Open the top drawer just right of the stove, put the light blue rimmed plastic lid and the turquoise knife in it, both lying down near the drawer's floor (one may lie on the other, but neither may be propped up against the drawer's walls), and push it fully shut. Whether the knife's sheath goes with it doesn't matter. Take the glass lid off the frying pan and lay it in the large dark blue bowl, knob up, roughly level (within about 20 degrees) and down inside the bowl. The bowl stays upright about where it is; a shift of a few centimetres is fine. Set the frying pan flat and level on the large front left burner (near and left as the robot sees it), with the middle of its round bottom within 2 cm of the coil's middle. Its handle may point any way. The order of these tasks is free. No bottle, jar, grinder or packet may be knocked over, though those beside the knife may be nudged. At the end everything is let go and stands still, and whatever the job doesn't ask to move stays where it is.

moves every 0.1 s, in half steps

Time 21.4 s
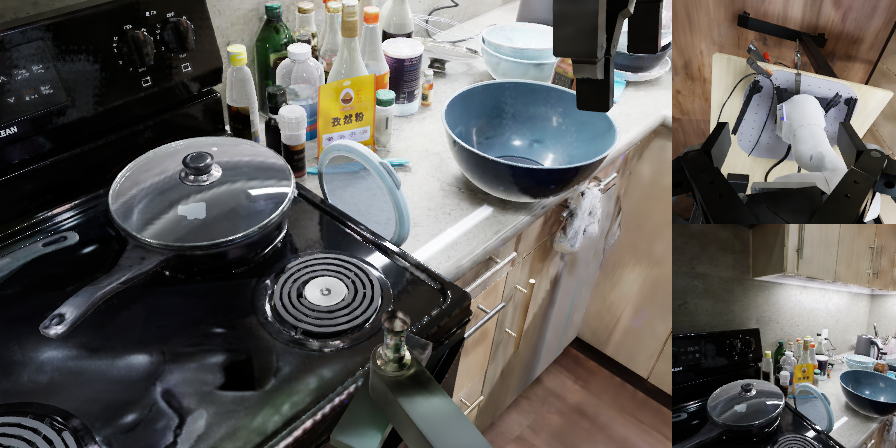C539 R551551351523597492561492579088e640492302

R505518513500508504500
R508536527501518511500
R513558543503528517493
R520570553503536521493
R523562542502534520495
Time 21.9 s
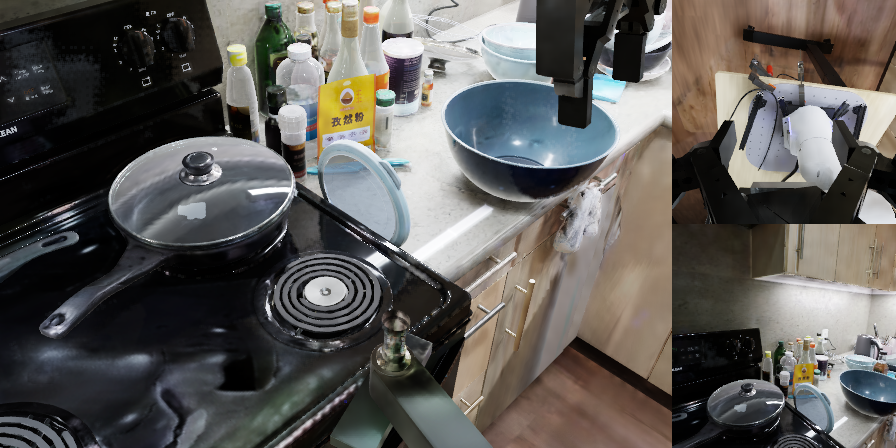C539 R551559358516598490570495571080e641492301

R524564539503536521500
R522564540504538523500
R519558535504534520500
R522562540505536522491
R522564543504538523491
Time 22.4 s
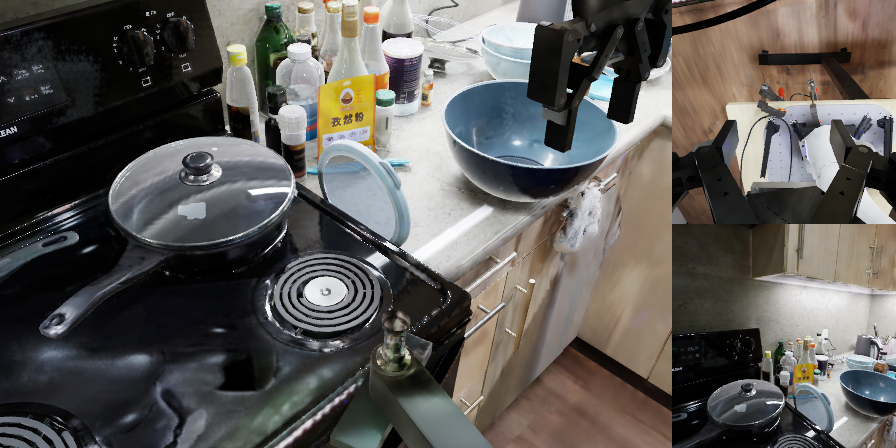C539 R554571367503599490583503556074e644494297

R521558538503536521495
R522560540504536523496
R522564543504538523500
R521556538504534520500
R522560540504536520500
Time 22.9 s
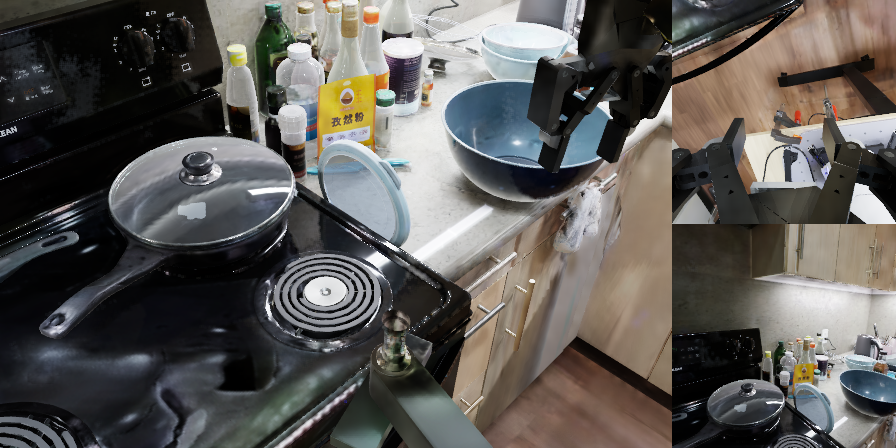C539 R557583376490599493592512538067e645496295

R521562546504538523500
R520554539504536520500
R522558543503536521492
R521560546503538521492
R519554542504534519495
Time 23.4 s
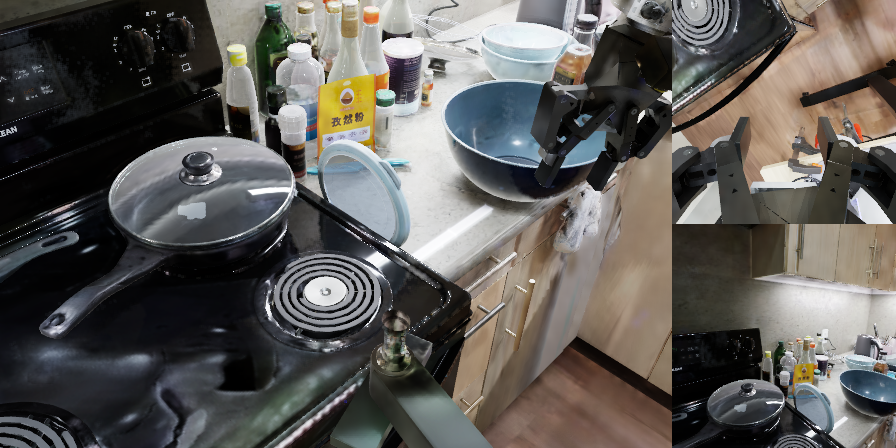C539 R560595385476597499595524519058e644495294

R521560546502536520496
R519564551502538520500
R519560547501534518500
R520564548501536518495
R519568554502536520495
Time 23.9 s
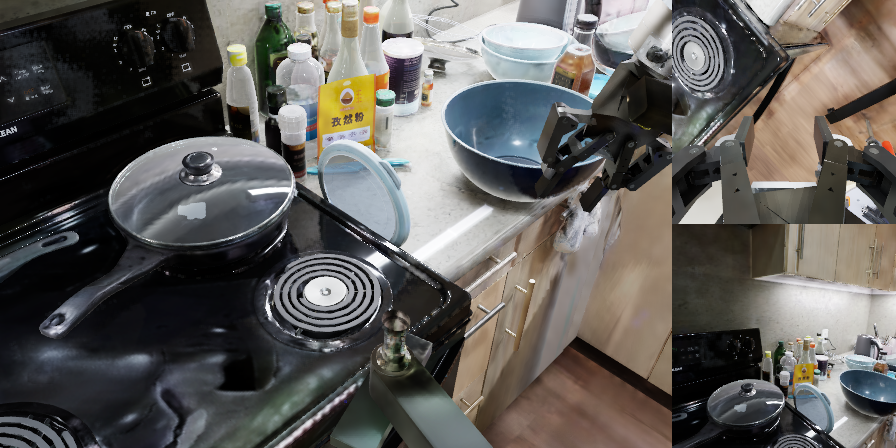C539 R563606394465594508594535498051e642493300

R517562548501530518500
R517568548501530518500
R515570551501532518500
R513564548502528515500e468482607
R517570550503528514492
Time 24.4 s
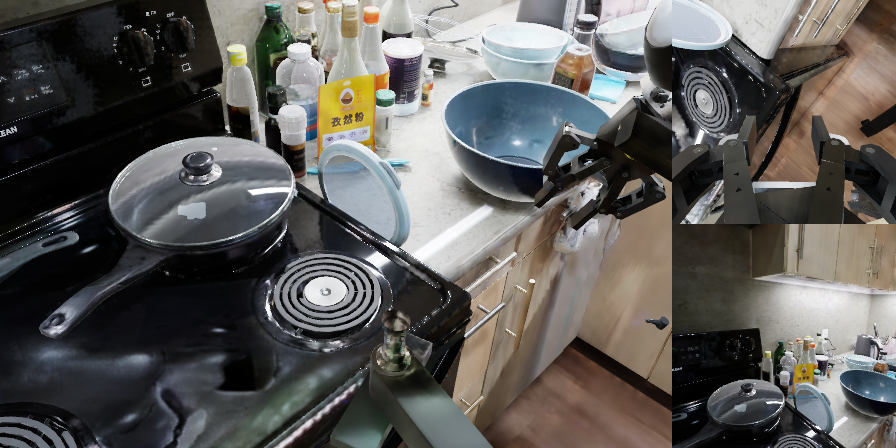C539 R566618402456588517586547478048e638490315

R516574557503530514492
R513566559505528513494
R514574570505528513500e389500610
R514580579508530514500e366508600
R513586584511530515500e358516595
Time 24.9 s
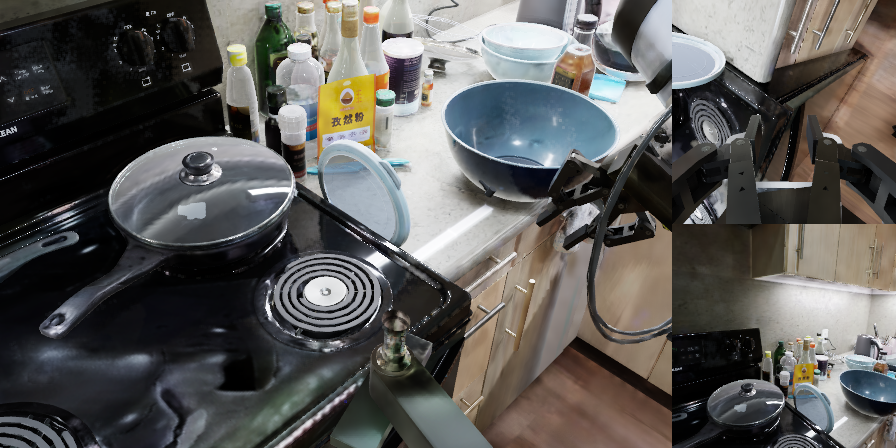C539 R569629407450583525575556464041e628489332

R509592591513530516494e355526597
R513598593515528515494
R512600587514526513500
R511576569511518508500
R512576562511516508500
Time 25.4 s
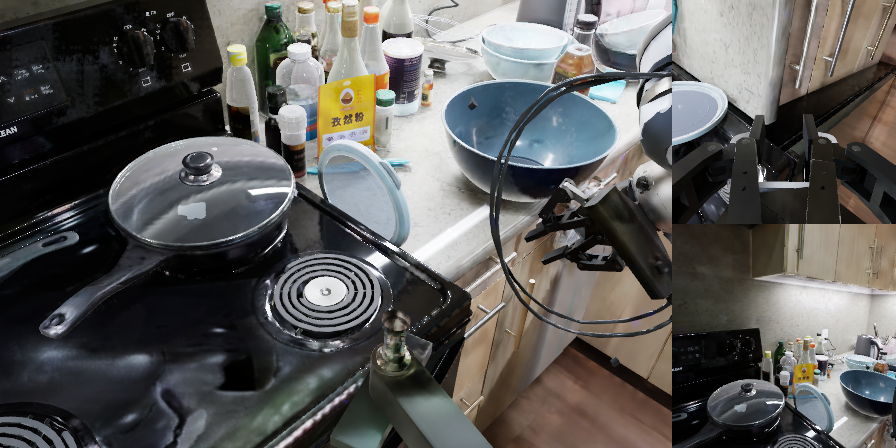C539 R570645417446575538561566456035e608494347

R509576561512516509500e399558570
R510584563514518513500e394570573
R512570550513512507500
R508578548512510505500
R502582549513510507500
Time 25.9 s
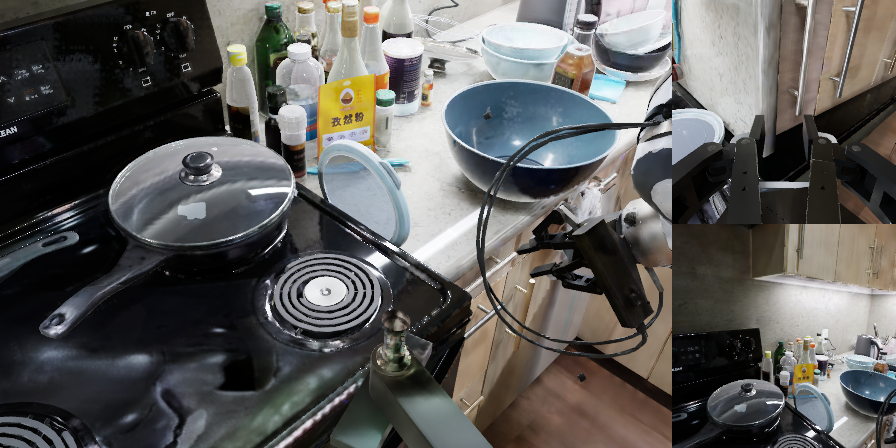C539 R570657425443567547550574455035e593504358

R500590553515512510500
R503576542512508505500
R502584540512508505500
R498586545513510507500
R495582549512510509500
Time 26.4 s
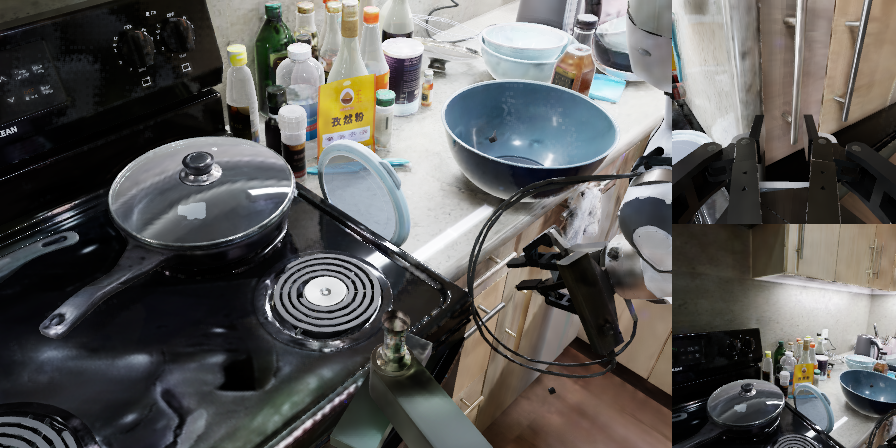C539 R569670431442560556542580458035e581519368

R490582551511508508500e486590574
R485578554508506507500e499582572
R487554546506506503500
R482542546505504502500
R478532542505504502500
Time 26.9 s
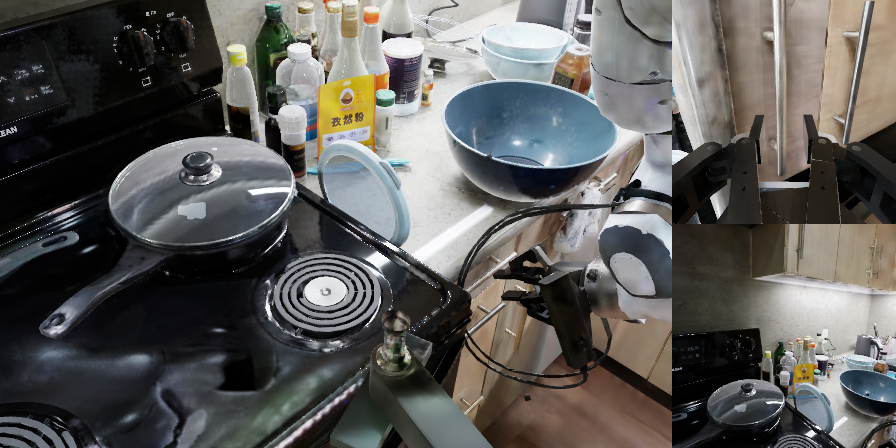C539 R567681437441556559538583459035e579531377

R474528540e522526536
R481524531e528516535
R489522529
R498518529
R496518525
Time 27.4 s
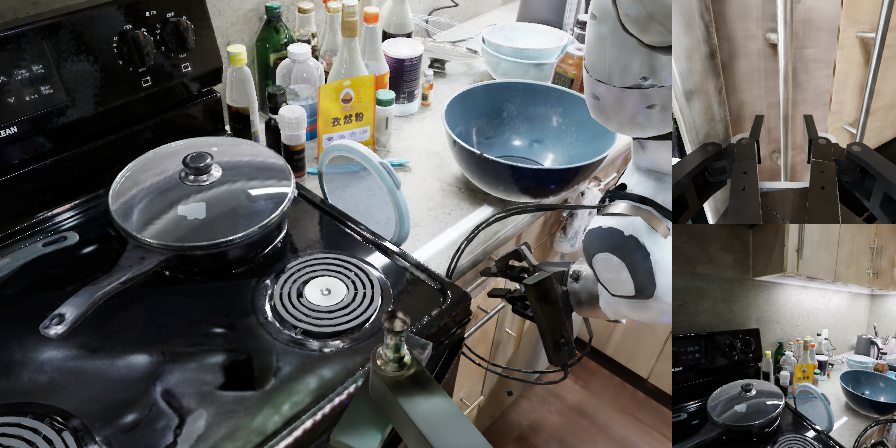C539 R563684442440553560536585461035e580534381

R493518520e528508526
R492520518e532508528
R493518520
R497518523
R499516519500502496465
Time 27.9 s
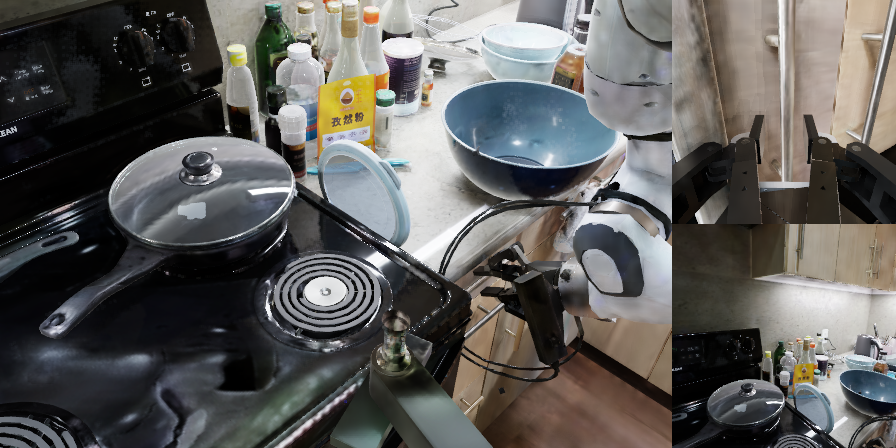C539 R560686444441553560536585461033e583535383

R500514512500500496465e520506516
R501512506500500496469e519502514
R503510505500502496478
R502504508501502497488
R502504508500502496488e515498510
